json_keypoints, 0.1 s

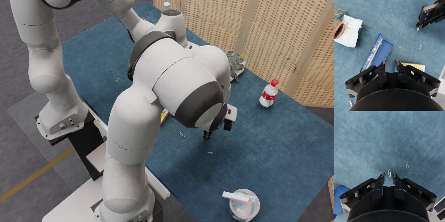R 392 -211 37, 0 0 -100, -81 -59 0, 24. L 449 25 109, 0 -23 -97, -86 -50 12, 30. Camera -108 -572 1064, 35 45 -82, 78 -62 0
{"right": {"points": [392.9, -211.4, 157.4, 410.1, -198.0, 37.4, 374.8, -224.0, 37.4]}, "left": {"points": [449.0, 53.6, 225.5, 428.1, 12.9, 111.8, 470.8, 38.0, 105.9]}}

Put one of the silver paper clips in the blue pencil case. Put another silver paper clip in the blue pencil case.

{"right": {"points": [391.9, -211.8, 150.8, 409.5, -199.2, 30.7, 373.1, -224.0, 30.8]}, "left": {"points": [443.4, 18.1, 216.6, 425.3, -17.4, 100.9, 462.3, 11.7, 95.9]}}
